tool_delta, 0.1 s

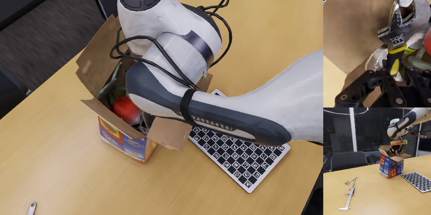R -15 598 450, 5 96 26, -92 14 -36, 26. Camera 815, 0 86 52, 100 0 0

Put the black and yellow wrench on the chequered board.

R498495476500501500474
